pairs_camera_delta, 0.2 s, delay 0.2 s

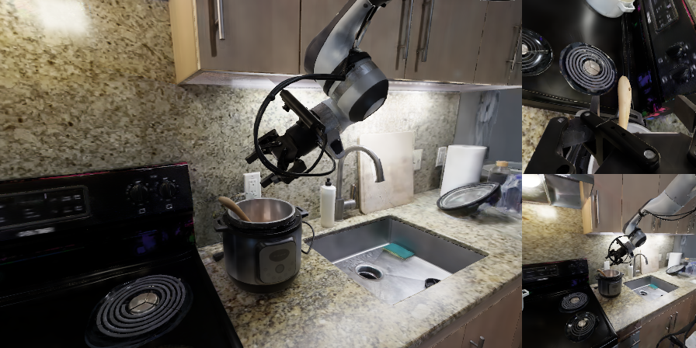R -17 -3 584, -81 58 4, -42 -63 65, 85. Camera 490, -2 -97 -24

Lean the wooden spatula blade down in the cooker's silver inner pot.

position x=-1 y=+1 z=+2 rotation rx=-0.2 ry=+0.0 rz=+0.1 grip=+1
